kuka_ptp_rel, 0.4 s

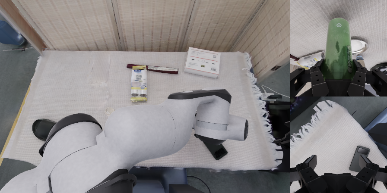R joints 3 -25 -44 -144 -20 123 61, 313 -537 255, 0 1 -100, -73 68 0, 85. L joints -31 38 -32 -101 56 92 -13, 418 -131 128, 34 66 -67, -88 48 2, 54. Camera 196 -31 861, 40 2 -92, 2 -100 -2

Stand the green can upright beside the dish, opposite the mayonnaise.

L: PTP_REL {A1 0.27, A2 0.62, A3 -0.14, A4 -0.07, A5 0.43, A6 0.41, A7 -0.38}
L: GRIP(14.3)
